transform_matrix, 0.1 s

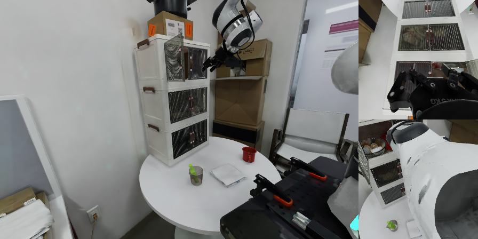R 703 -81 627, 80 17 -58, -21 98 0, 80. Camera -5 477 594, 86 -42 -30, -46 -89 -6
matrix: -0.562 -0.210 0.800 0.703 -0.124 0.978 0.169 -0.081 -0.818 -0.005 -0.575 0.627; gripper: 0.080

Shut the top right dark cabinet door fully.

done
